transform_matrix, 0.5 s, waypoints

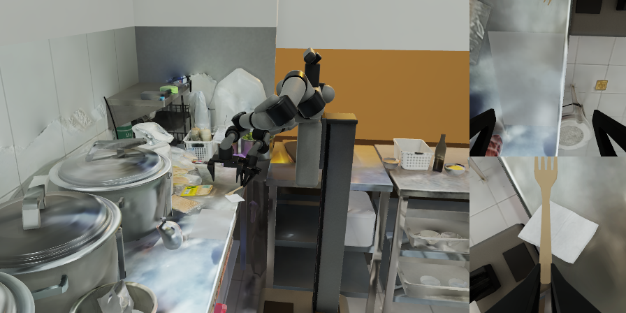R 262 -11 57, 24 47 -85, 89 -45 0, 9. L 307 196 168, 1 2 -100, -100 -4 -1, 89. Camera 19 1730 833, 15 -93 -34, -99 -16 0
right matrix: 0.381 0.894 0.237 0.262 0.757 -0.449 0.474 -0.011 0.530 -0.001 -0.848 0.057; gripper: 0.009
left matrix: 0.041 -0.999 0.012 0.307 -0.999 -0.041 0.018 0.196 -0.018 -0.013 -1.000 0.168; gripper: 0.089

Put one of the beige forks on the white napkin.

right matrix: 0.367 0.900 0.237 0.261 0.762 -0.436 0.478 -0.013 0.533 0.006 -0.846 0.030; gripper: 0.006
